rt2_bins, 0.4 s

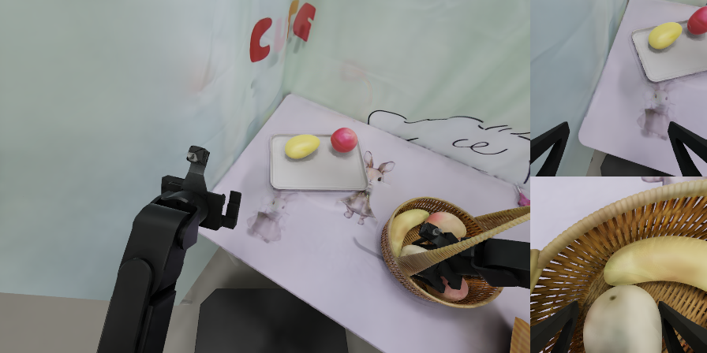R 331 -338 48, 20 44 -88, 82 -56 -9, 78. L 433 133 210, 69 -18 -71, -25 -97 0, 99. Base. Camera 218 24 648, 50 0 -87, 0 -100 0

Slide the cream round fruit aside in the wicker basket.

0 116 120 142 129 133 129 57 128 128 128 128 128 128 3 128 128 128
